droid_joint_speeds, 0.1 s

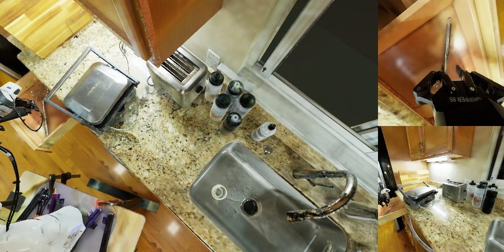R joints 34 50 17 -99 -24 146 27, 420 502 -71, 1 0 -100, -62 79 0, 39. Camera 388 -459 1001, 23 8 -97, 34 -94 0

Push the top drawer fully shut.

[0.11, -0.23, 0.11, -0.11, -0.04, -0.35, -0.09, 0.58]
